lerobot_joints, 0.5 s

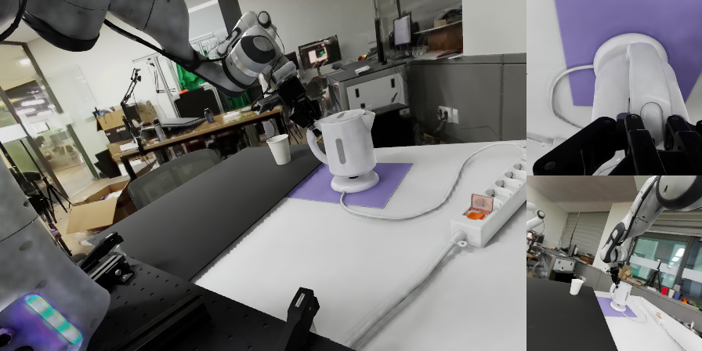R joints 35 60 -39 -82 10 129 95, 713 -18 171, -1 -43 -90, 100 -3 0, 19. Camera 15 -420 379, 67 65 -35, 59 -76 -28
{"j1.pos": 34.9, "j2.pos": 59.9, "j3.pos": -38.9, "j4.pos": -82.1, "j5.pos": 10.4, "j6.pos": 129.1, "j7.pos": 95.5, "grip.pos": 21}

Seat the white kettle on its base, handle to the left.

{"j1.pos": 34.4, "j2.pos": 62.1, "j3.pos": -38.3, "j4.pos": -80.4, "j5.pos": 11.1, "j6.pos": 129.4, "j7.pos": 96.0, "grip.pos": 0}
